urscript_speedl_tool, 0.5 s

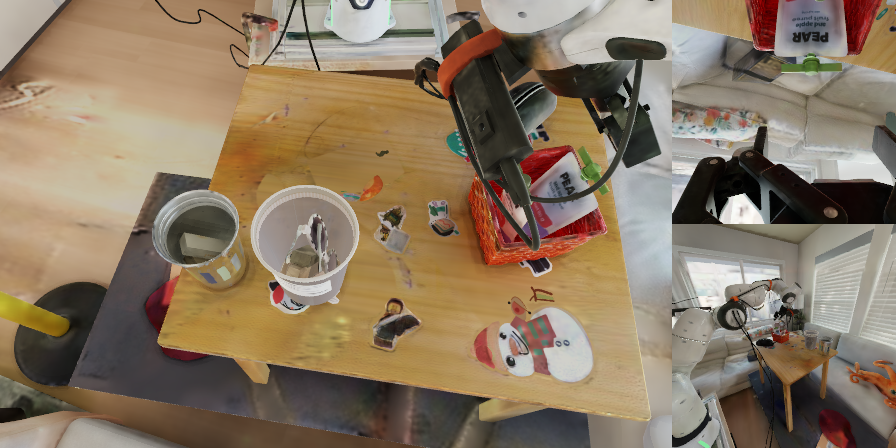R 279 340 290, 64 76 6, -13 3 99, 85. Camera 557, -1 89 46, 100 1 0

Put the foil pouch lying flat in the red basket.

speedl(in_tool([0.003, -0.001, 0.005, 0.01, 0.00, 0.00]), a=5)
rq_move(12)
